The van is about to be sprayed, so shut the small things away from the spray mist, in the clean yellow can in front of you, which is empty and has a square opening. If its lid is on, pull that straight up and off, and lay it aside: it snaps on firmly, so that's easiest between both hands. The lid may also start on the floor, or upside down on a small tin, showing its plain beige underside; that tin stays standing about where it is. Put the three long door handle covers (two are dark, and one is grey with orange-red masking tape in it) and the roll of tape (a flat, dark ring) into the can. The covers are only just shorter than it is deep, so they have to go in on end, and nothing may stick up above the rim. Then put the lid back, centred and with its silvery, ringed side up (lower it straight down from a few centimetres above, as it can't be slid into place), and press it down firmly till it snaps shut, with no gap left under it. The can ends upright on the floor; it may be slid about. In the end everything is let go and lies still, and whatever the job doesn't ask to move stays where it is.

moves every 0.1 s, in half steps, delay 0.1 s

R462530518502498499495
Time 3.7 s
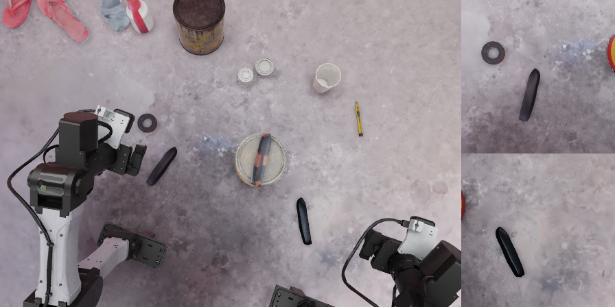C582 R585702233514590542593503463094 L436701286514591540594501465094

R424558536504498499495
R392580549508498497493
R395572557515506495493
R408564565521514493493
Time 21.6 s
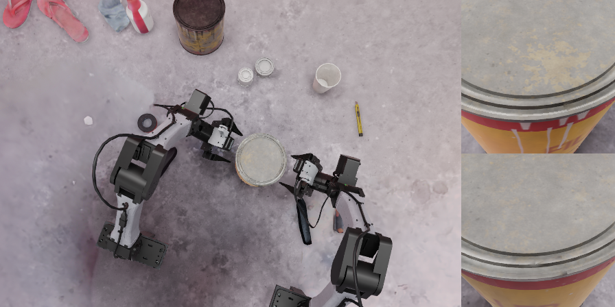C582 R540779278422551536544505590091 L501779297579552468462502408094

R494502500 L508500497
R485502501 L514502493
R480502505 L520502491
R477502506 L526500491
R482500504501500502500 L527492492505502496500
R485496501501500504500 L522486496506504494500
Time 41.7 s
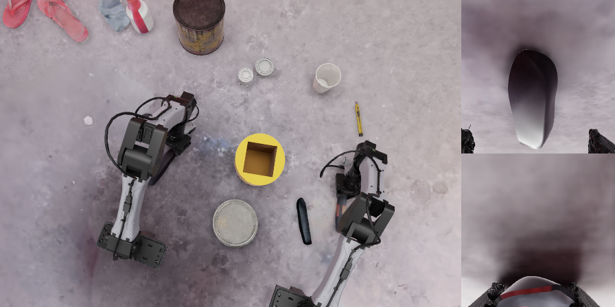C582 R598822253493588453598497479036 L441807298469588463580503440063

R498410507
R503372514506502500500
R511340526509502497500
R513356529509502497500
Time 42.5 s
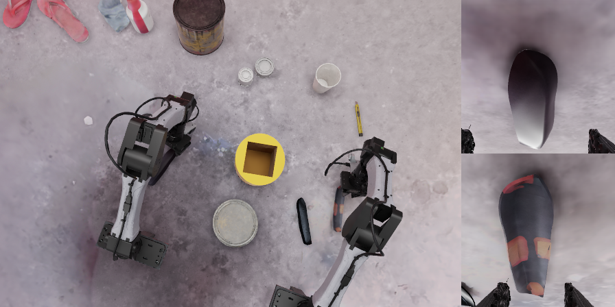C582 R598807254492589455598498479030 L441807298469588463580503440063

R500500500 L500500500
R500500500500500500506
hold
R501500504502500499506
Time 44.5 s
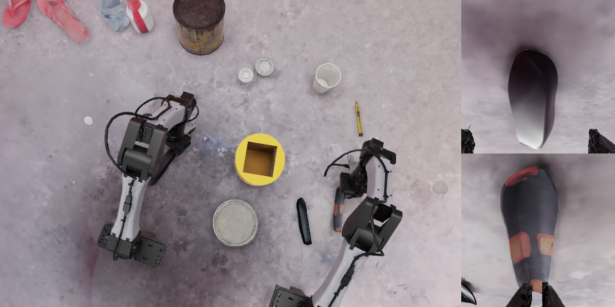C582 R597807253491588454598498479008 L441807298469588463580503440063

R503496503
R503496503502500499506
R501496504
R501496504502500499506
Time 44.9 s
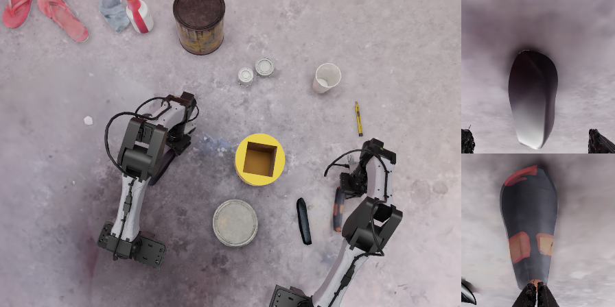C582 R597807253491588454598498478003 L441807298469588463580503440063

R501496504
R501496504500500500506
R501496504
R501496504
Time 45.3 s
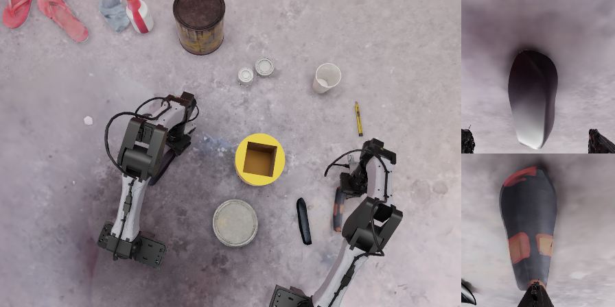C582 R598807253491588454598498478000 L441807298469588463580503440063

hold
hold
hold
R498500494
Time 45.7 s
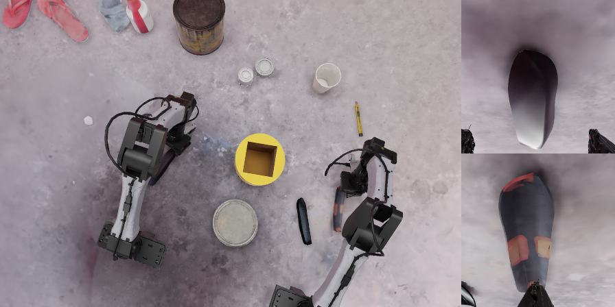C582 R598807254492589455598498478000 L441807298469588463580503440063

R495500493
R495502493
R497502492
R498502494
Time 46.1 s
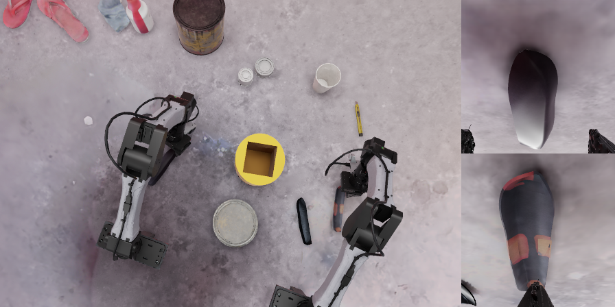C582 R598807254492589455598498478000 L441807298469588463580503440063

R499504496
R499504496
R499504498
R499504498
R499504498500500500540
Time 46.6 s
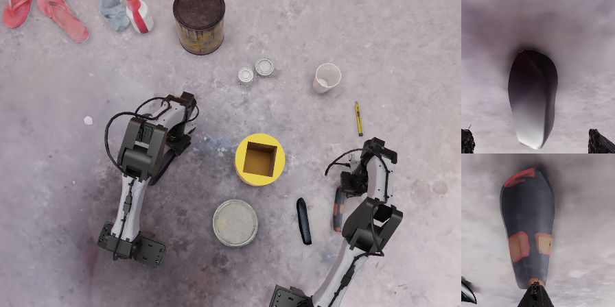C582 R598807254492589455598498478000 L441807298469588463580503440063

R499504498500500500540
R499504498500500500540
R499504498500500500523
R499504498500500500514
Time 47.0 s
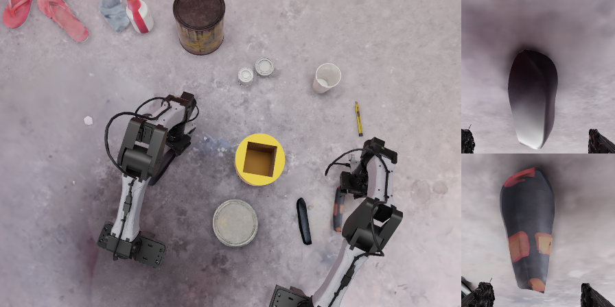C582 R598807254492589455598498478054 L441807298469588463580503440063

R499504498
R499504498
R499504498
R499504498
R492520503
R487536511499504498500
R487552507
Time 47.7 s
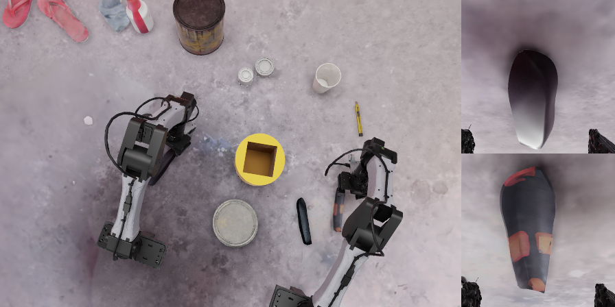C582 R598807254491589454598498478062 L441807298469588463580503440063

R491566503
R492570501
R492568503
R493564505
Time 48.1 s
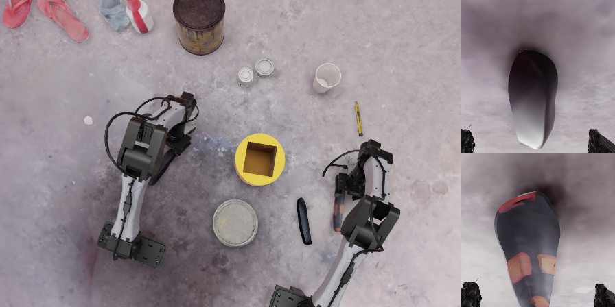C582 R597813253491588453597498476062 L441807298469588463580503440063

R495560504
R495554504
R496550506
R496540508
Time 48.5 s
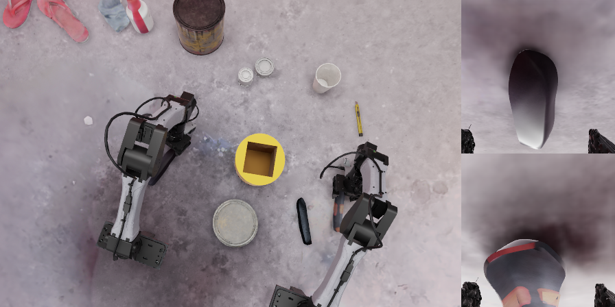C582 R597820252491588453597498476062 L441807298469588463580503440063

R497532510
R498518511
R498510511
R498510511504500499495
R498512511504500499495
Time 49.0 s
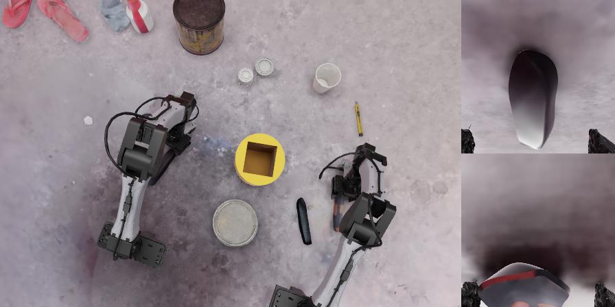C582 R597822252490588453597498476061 L441807298469588463580503440063

R498512511504500499493
R498512511504500499493
R498512511504500499493
R495512510504500499493
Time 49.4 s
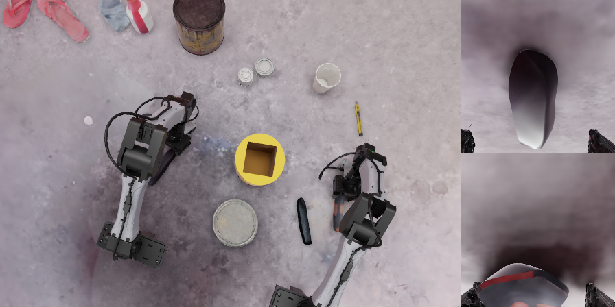C582 R597822252491588453597498476051 L441807298469588463580503440063

R495510510502500499493
R495510510502498499493
R496510508502498499493
R494510502500498500493
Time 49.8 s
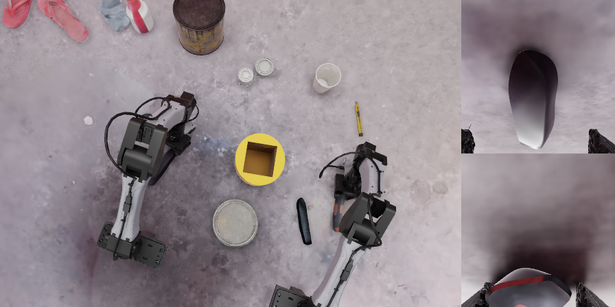C582 R597822253491589455597497476042 L441807298469588463580503440063

R495510498498498501493
R497510497498500501493
R497510497501500502493
R497510497501500502495
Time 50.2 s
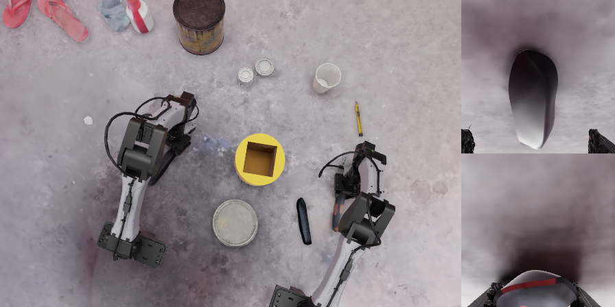C582 R597822254491589454597497476036 L441807298469588463580503440063

R497510497500500500506
R497494497
R497478497
R497444497
R497410497
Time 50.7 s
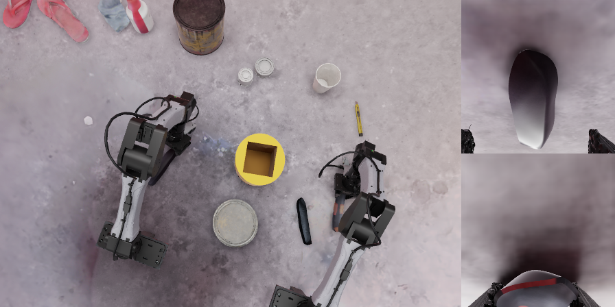C582 R597822253491589454597497476036 L441807298469588463580503440063

R499372498
R508336510
R513348512
R509382501
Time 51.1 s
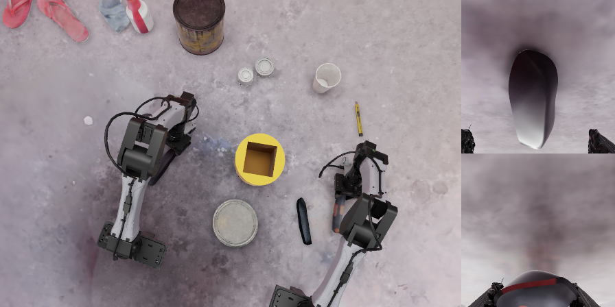C582 R596814254491589455597498476036 L441807298469588463580503440063

R504422486494500502500
R498444477491500503500
R501446478492500503500
R501448480492500501500
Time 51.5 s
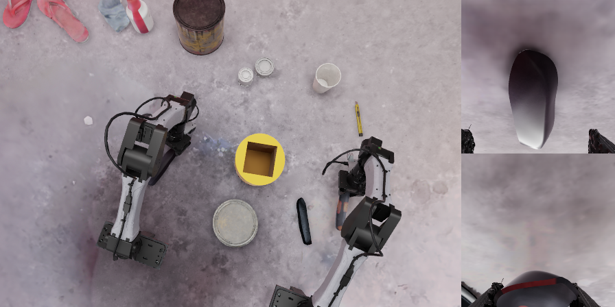C582 R596808255491590457597498476036 L441807298469588463580503440063

R503448484494500500500
R506454494
R508466497
R503484497
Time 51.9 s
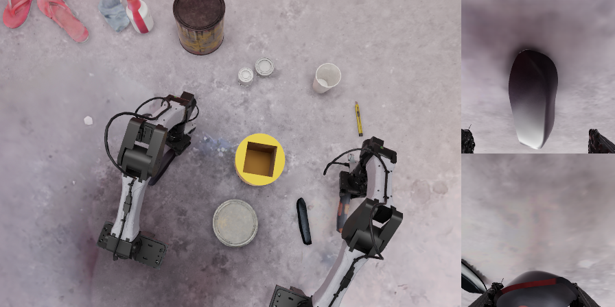C582 R595802254490589455597498476036 L441807298469588463580503440063

R502500495
R503506497
R504506499
R504506499
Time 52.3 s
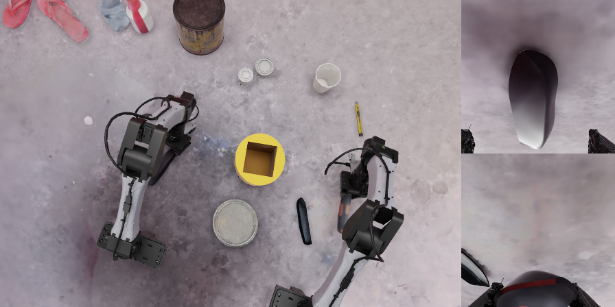C582 R595800254490589455597499476036 L441807298469588463580503440063

R504506499
R504506499
R504506499
R504506499
R502506499
R502506499
R502506499
R502506499
R467468516518490504500
R434430534535480509500
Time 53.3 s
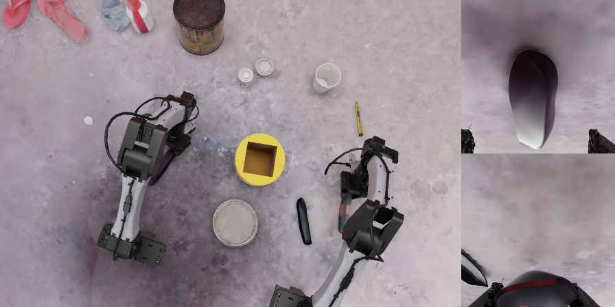C582 R595801253491588454597498477036 L441807298469588463580503440063

R407390554553472511500
R394362597572466512500
R387362611579464514500
R385376600577464519500
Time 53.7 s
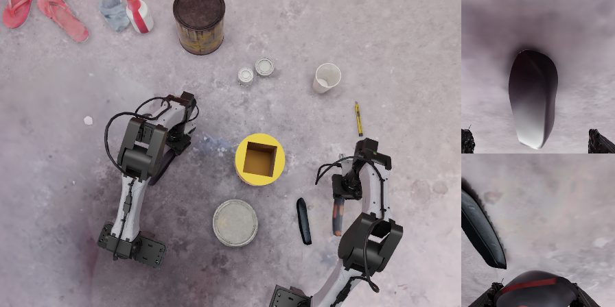C582 R584786255494595469599503489036 L441807298469588463580503440063

R382388591573464521500
R378390588572464523500
R372386594576462524500
R367380598581460524500
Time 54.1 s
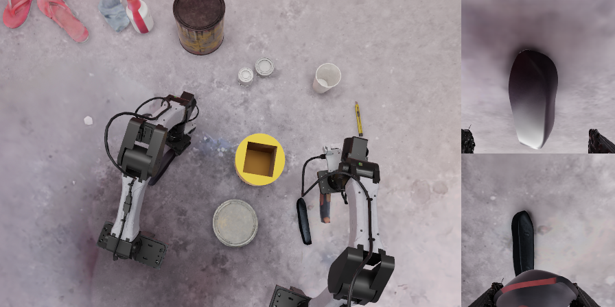C582 R568770265491599497599510508036 L441807298469588463580503440063

R364382600583458524500
R360382601585456525500
R357388604585454525500
R355392605588454526500
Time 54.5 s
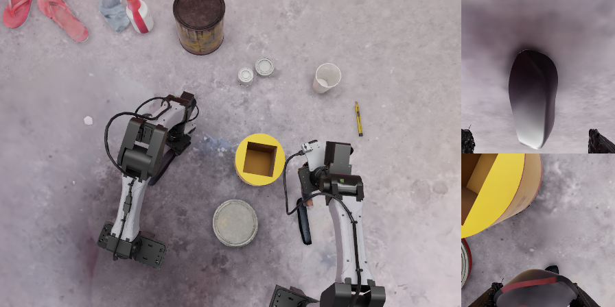C582 R550756274481595524595511530036 L441807298469588463580503440063

R349400607581460524500
R343404607574464523500
R347422606559474517500
R353444599544484516500
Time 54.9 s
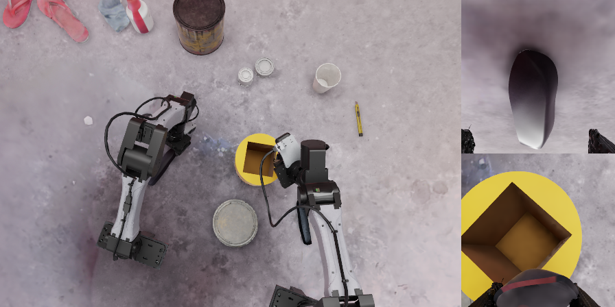C582 R533750283470586542588507547036 L441807298469588463580503440063

R399472585533494516500
R443492571526500514500
R475500554523504511500
R484506546522502509500
